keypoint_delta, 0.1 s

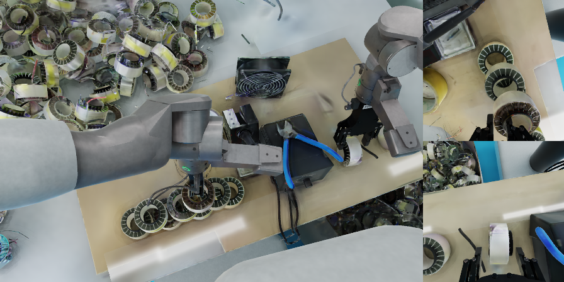R 316 767 303, 5 96 -29, -99 0 -17, 51. L -26 722 201, 1 100 0, -2 0 -100, 17. Camera 832, 0 93 37, 100 0 0

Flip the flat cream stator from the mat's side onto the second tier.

R499500500504501500495501499 L500500500500500517499500484
